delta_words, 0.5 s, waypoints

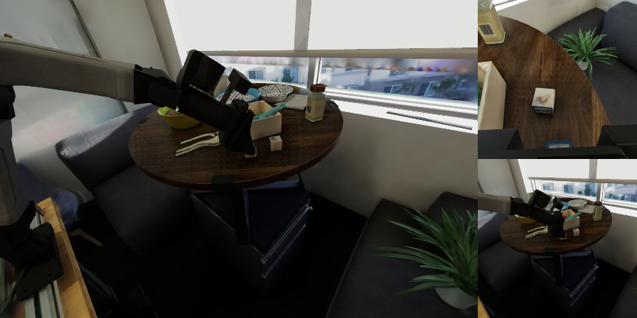R -4 272 396, 78 61 13, 18 -2 -98, 26. Camera 299, -7 60 79, 99 11 0

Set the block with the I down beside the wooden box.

R right 2 down 2 away 4 tipaway 2 tipright 4 close 26
